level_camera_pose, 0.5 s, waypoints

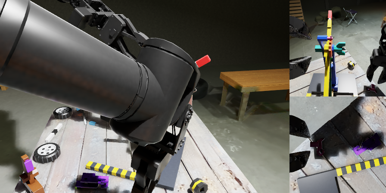R -2 420 352, -15 99 9, 51 0 86, 30. L 13 167 601, 71 63 -31, -60 77 20, 39. Camera 467, 0 41 91, 100 0 0
R500605338485599509551500586030 L503542400571563469440577520039

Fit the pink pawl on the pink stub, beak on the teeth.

R499606338486599508551500586031 L503542400571563468440577520039
